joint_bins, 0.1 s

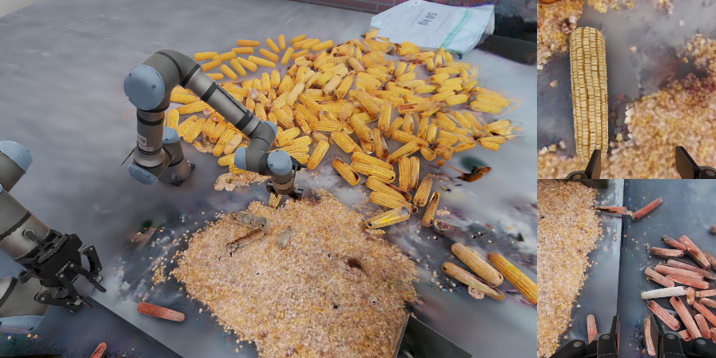R joints -72 -53 -112 -78 80 16, 369 -374 424, 48 -2 -88, -3 -100 1, 33. L joints -85 -108 -109 -52 108 -89, 550 308 84, -1 32 -95, 100 7 1, 72. Camera 833 -496 1114, -28 62 -73, 91 41 0

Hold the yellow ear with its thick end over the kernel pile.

128 128 128 128 128 128 96 131 131 121 132 138 130 209
